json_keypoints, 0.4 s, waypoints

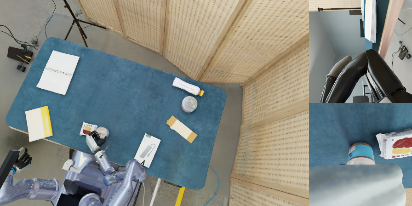R 336 29 72, 55 -10 -83, 17 99 0, 68, tips -16 87 126, -28 141 141, -29 80 83, -46 75 78, -61 73 66. L 100 462 39, 91 41 -3, -4 3 -100, 32, tips 14 93 117, 34 119 142, 31 75 86, 43 76 68, 56 77 54. Camera 321 -333 1385, 23 8 -97, 32 -95 0
{"right": {"points": [270.4, 40.4, 171.5, 328.3, -14.4, 71.6, 343.5, 72.3, 71.6], "thumb": [-16.0, 86.7, 125.9], "index": [-27.7, 140.5, 141.5], "middle": [-28.8, 80.5, 83.0], "ring": [-46.5, 75.1, 77.7], "little": [-61.1, 73.0, 66.1]}, "left": {"points": [-9.5, 413.1, 42.1, 98.9, 463.0, 13.1, 101.0, 461.5, 64.7], "thumb": [13.8, 92.9, 116.9], "index": [33.7, 118.7, 142.0], "middle": [31.5, 75.5, 86.3], "ring": [42.5, 75.7, 68.1], "little": [56.2, 77.2, 54.1]}}

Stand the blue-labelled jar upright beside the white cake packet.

{"right": {"points": [270.5, 41.2, 170.9, 324.7, -31.9, 70.7, 346.0, 91.3, 70.4], "thumb": [-17.9, 75.1, 134.0], "index": [-24.8, 156.3, 139.4]}, "left": {"points": [-9.4, 413.1, 42.0, 98.8, 463.2, 9.9, 101.2, 461.6, 67.9], "thumb": [13.5, 93.4, 116.1], "index": [33.7, 118.6, 142.0]}}
